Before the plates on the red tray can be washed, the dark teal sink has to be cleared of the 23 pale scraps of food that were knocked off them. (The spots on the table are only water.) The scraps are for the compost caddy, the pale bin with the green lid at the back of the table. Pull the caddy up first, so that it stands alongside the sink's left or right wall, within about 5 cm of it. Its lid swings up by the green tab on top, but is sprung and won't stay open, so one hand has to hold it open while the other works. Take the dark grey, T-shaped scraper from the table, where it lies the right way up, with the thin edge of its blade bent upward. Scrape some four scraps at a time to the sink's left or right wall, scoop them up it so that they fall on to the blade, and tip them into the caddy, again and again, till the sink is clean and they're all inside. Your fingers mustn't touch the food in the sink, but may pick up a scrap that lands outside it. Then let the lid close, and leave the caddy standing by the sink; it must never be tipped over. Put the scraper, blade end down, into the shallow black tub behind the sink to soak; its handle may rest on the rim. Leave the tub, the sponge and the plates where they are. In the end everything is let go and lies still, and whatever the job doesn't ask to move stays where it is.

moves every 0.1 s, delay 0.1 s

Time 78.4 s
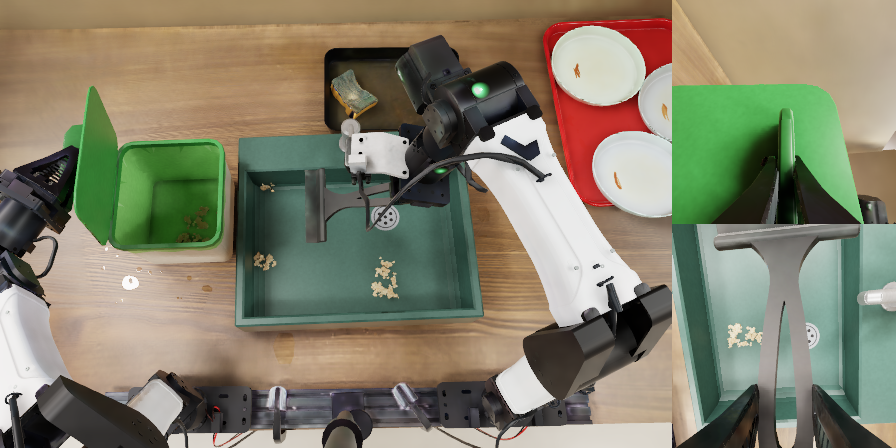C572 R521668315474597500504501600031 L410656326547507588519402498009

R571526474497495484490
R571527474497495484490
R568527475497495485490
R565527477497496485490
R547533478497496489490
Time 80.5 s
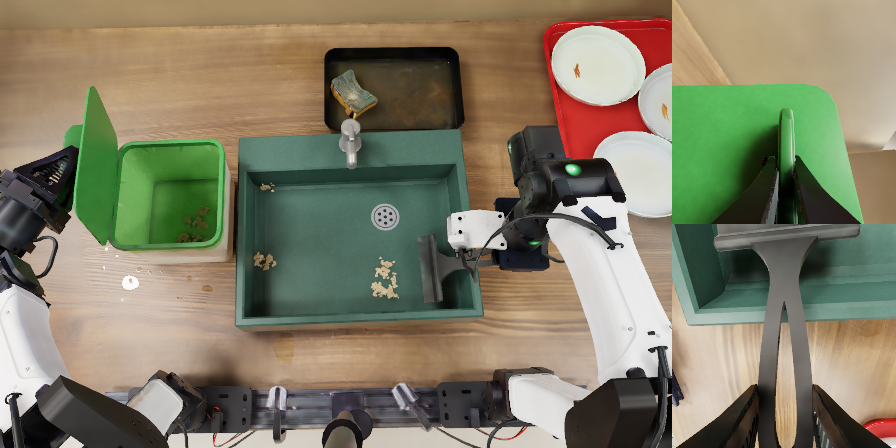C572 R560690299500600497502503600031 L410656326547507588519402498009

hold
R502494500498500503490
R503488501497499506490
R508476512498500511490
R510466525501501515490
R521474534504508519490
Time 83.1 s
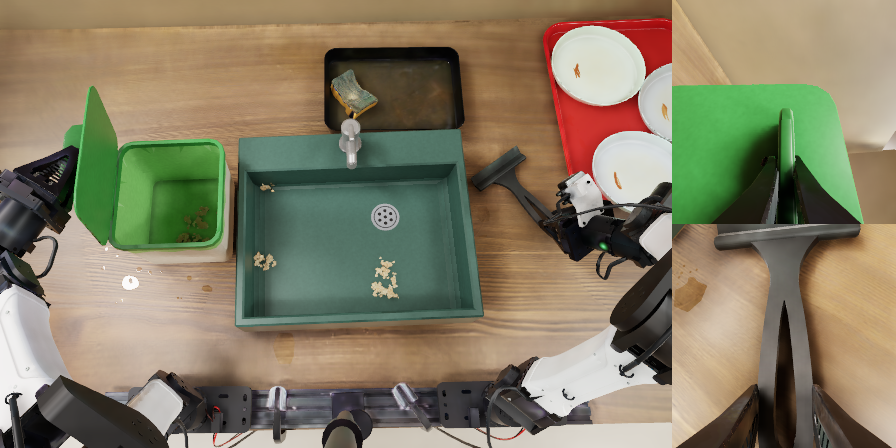C572 R592721322458577548582509556031 L410656326547507588519402498009

R496500503501501505490
R496500503501501505490
R496500503501501505490
R497500503500501504490
R498499503
R500499503
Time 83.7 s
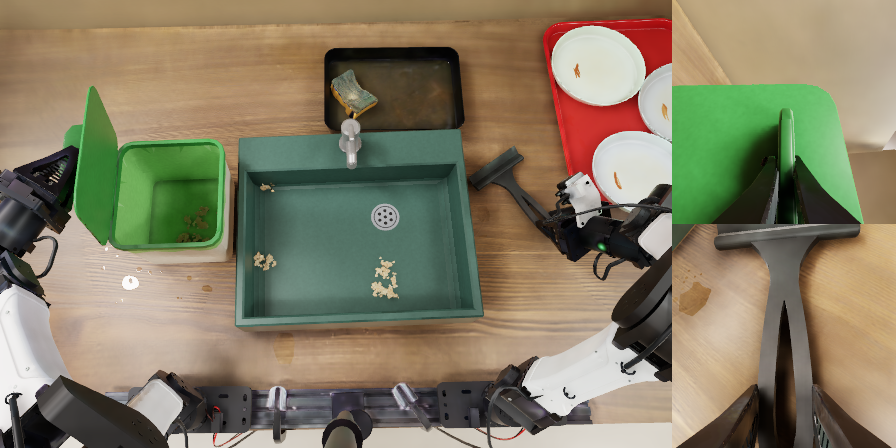C572 R591722323456576548582512556031 L411656326547507588519402498009

R501498502
R501499502
R501499502
R502499502
R502499502
R502499502
hold
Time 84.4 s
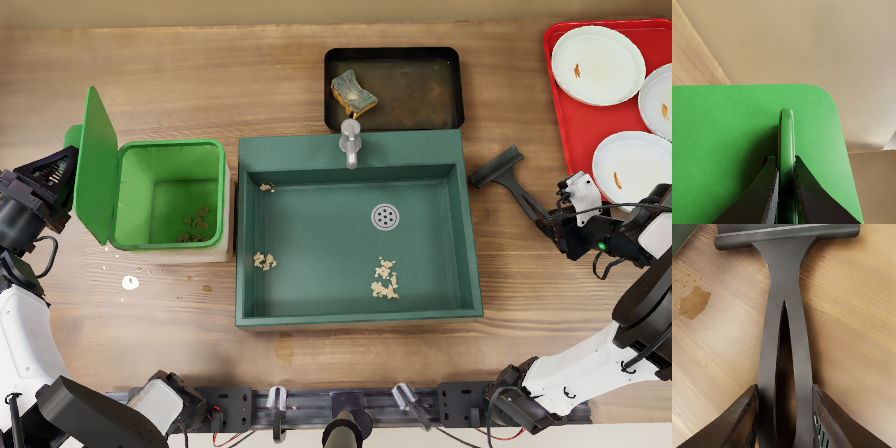C572 R591722323455575549582513555031 L411656326547507588519402498009

hold
hold
hold
R500500499500500499525
R500500500500500499525
R500500499500500500520
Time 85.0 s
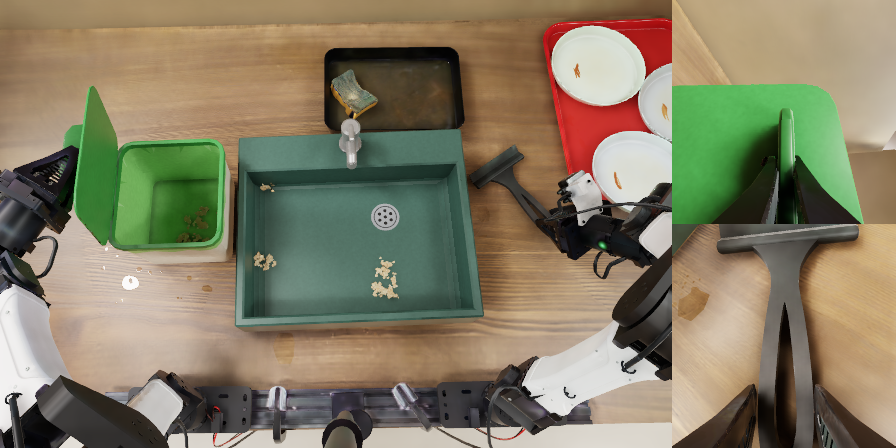C572 R591722323455575549582513555044 L411656326547507588519402498009

hold
hold
hold
R499492499
R499484499
R501479502510500502500
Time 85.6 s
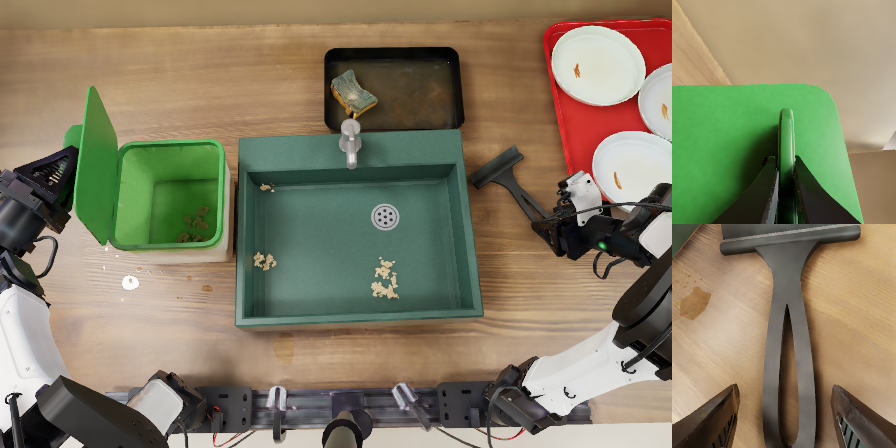C572 R591722322454575547582515555055 L411656326547507588519402498009

R505473506522500503500
R503475504530500506500
R495480498532499510500
R490484497528497510500
R488485497523497510500
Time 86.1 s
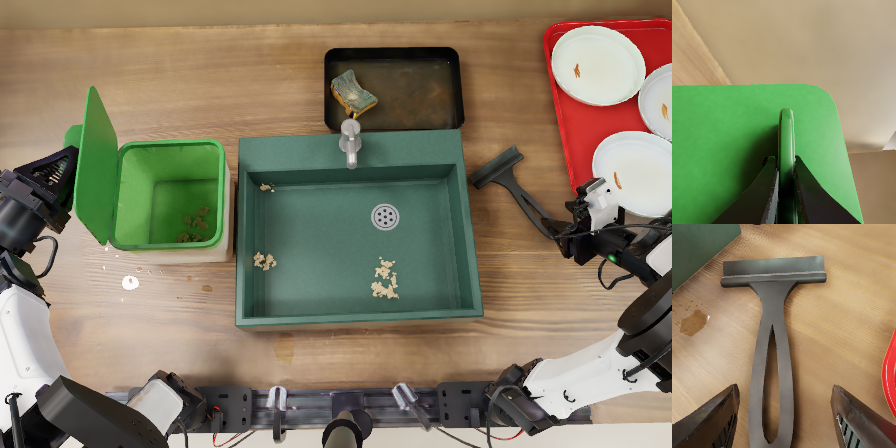C572 R594716324453557567584503555055 L411656326547507588519402498009

R488490497515497508500
R489496495507497507500
R491500495503498505500
R494502496502499503500
R495503496
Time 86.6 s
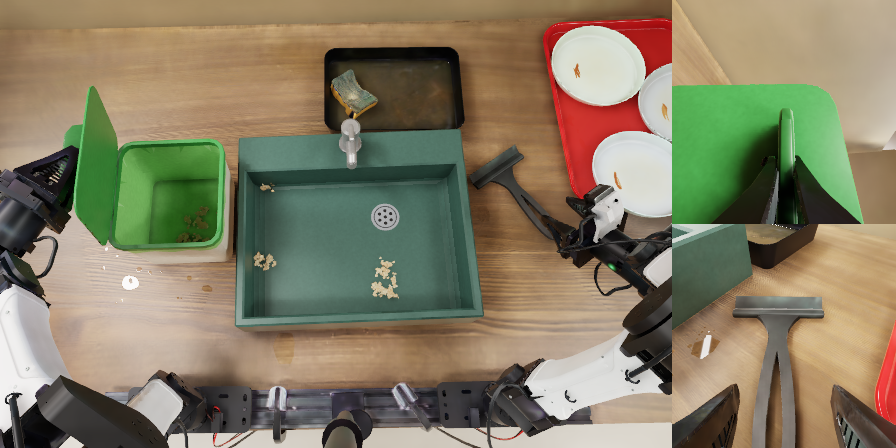C572 R592712325449543575582499557055 L411656326547507588519402498009

R495504495
R496504496
R498502498
hold
hold
